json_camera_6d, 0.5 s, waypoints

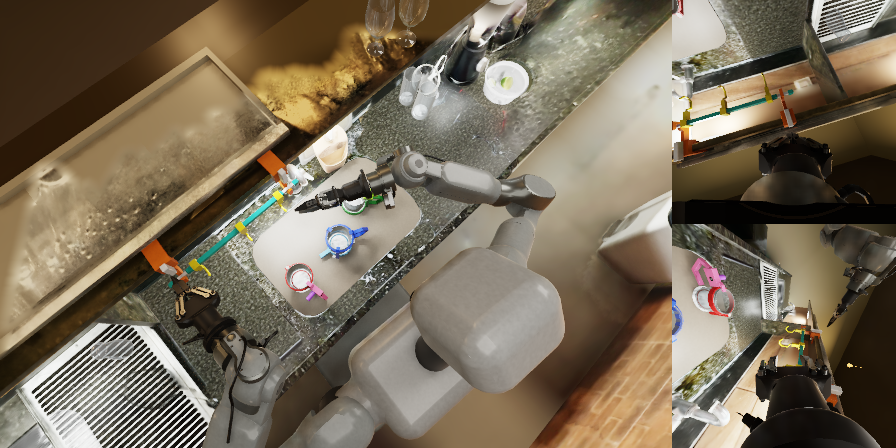R -93 -36 1003, -94 34 7, -10 -7 -99, 55. L -342 114 799, -70 -53 48, -71 53 -46, 0. Camera 1272, 0 -29 -96
{"right": {"position": [-0.093, -0.036, 1.003], "rotation": [0.335, 0.936, -0.104, -0.102, -0.074, -0.992], "gripper": 0.055}, "left": {"position": [-0.342, 0.114, 0.799], "rotation": [0.009, 0.668, 0.744, -0.714, 0.525, -0.463], "gripper": 0.000}}

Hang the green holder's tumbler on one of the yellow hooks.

{"right": {"position": [-0.001, -0.069, 1.084], "rotation": [0.623, 0.750, 0.222, -0.217, 0.438, -0.873], "gripper": 0.056}, "left": {"position": [-0.342, 0.114, 0.799], "rotation": [0.009, 0.668, 0.744, -0.714, 0.526, -0.462], "gripper": 0.000}}
